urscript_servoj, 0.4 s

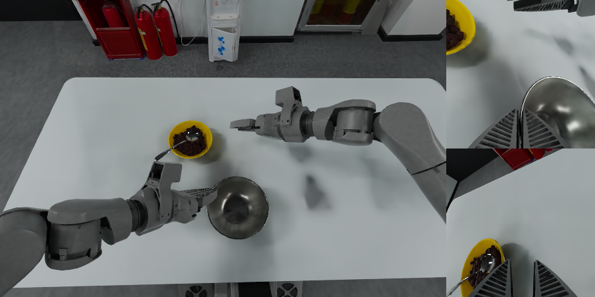R joints -36 -26 -42 -69 102 -52 -22, 688 28 88, 43 62 -66, 16 -77 -61, 29. L joints 76 63 14 -118 -104 57 17, 477 110 69, 37 -59 -72, -38 -80 46, 4. Camera 303 98 642, 48 -3 -88, -3 -100 2
servoj([-0.6252, -0.4494, -0.7394, -1.2009, 1.7771, -0.9140, -0.3889]) # right
rq_move(193) # right
servoj([1.3334, 1.1011, 0.2489, -2.0519, -1.8219, 0.9999, 0.2889]) # left
rq_move(246) # left

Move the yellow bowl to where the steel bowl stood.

servoj([-0.6064, -0.3815, -0.7717, -1.1490, 1.7530, -0.8758, -0.3891]) # right
rq_move(192) # right
servoj([1.5227, 1.3001, 0.0243, -1.9643, -1.7160, 1.0113, -0.0613]) # left
rq_move(255) # left
